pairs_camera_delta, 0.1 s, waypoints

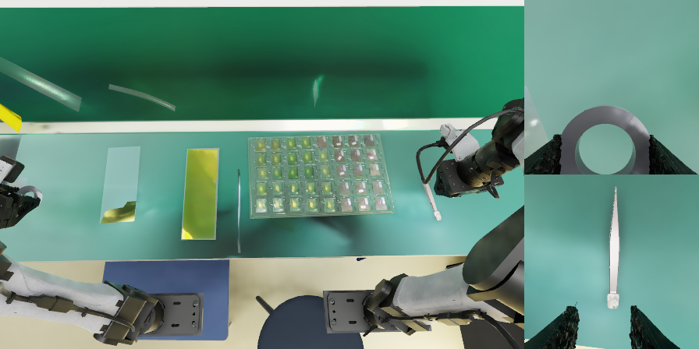R 390 29 680, -2 37 93, 98 -16 8, 34. L -507 50 686, 20 -6 98, 91 38 -16, 51. Camera 722, 1 -36 -93

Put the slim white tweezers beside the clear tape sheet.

R: position x=+0 y=+1 z=-1 rotation rx=-0.2 ry=+0.1 rz=-0.3 grip=+1 | L: position x=+3 y=-5 z=-15 rotation rx=-0.2 ry=-1.0 rz=-0.1 grip=-8
